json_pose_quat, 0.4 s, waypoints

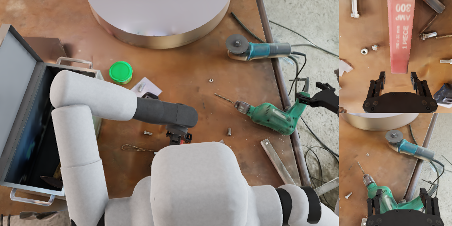R 359 -431 253, 74 31 -59, 40 -92 2, 72. L 290 -3 70, 8 -2 -100, 36 93 1, 51. Camera -38 47 1151, 37 -2 -93, -9 -100 -1
{"right": {"position": [0.359, -0.431, 0.253], "rotation": [0.083, -0.873, -0.185, -0.443], "gripper": 0.072}, "left": {"position": [0.290, -0.003, 0.070], "rotation": [0.042, 0.183, 0.982, -0.005], "gripper": 0.051}}

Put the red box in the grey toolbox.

{"left": {"position": [0.287, 0.002, 0.030], "rotation": [0.040, 0.174, 0.984, -0.006]}}
